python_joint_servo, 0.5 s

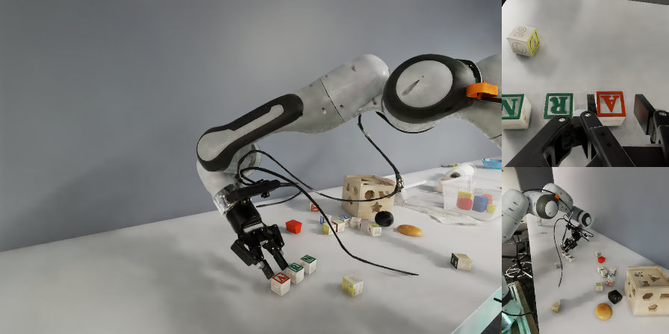R joints 9 45 12 -77 7 73 21, 465 218 47, -78 0 -63, -1 100 1, 42. Camera 142 590 372, 73 -66 -19, -67 -74 1
arm.servo_j([0.152, 0.794, 0.215, -1.335, 0.129, 1.274, 0.364])
arm.gripper.move(0.042)

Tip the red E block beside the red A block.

arm.servo_j([0.200, 0.727, 0.162, -1.278, 0.088, 1.187, 0.565])
